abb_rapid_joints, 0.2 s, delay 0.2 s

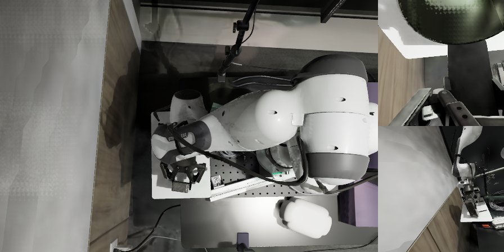R joints 13 -3 -16 -162 70 133 -146, 328 118 129, 4 70 -71, -99 11 6, 50. Camera 307 88 1312, 0 -13 -99, -100 -2 0
MoveAbsJ [13.0,-2.8,-16.2,-162.2,69.6,132.7,-146.3], vmax, fine, tool0;
g_MoveTo 50.3;

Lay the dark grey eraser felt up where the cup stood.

MoveAbsJ [4.4,-27.7,-10.7,-169.6,47.3,137.7,-113.6], vmax, fine, tool0;
g_MoveTo 10.1;
